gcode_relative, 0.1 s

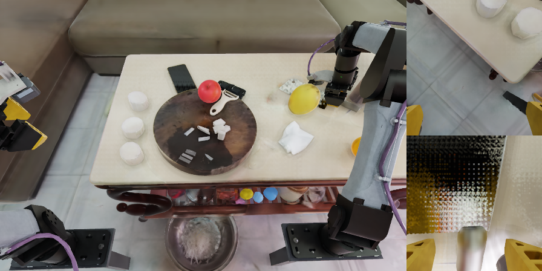R 451 -498 17, -5 -29 -96, 78 -61 14, 53. L 225 371 173, 34 -34 -88, -71 -70 0, 85. Camera -77 -4 549, 58 -2 -82, -3 -100 1

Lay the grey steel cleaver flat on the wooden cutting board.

T1 G91 G1 X0.0 Y0.0 Z0.0 A0.0 B-0.1 C-0.1 S11.0
T2 G91 G1 X0.0 Y0.0 Z0.0 A0.0 B0.0 C0.0 S85.5
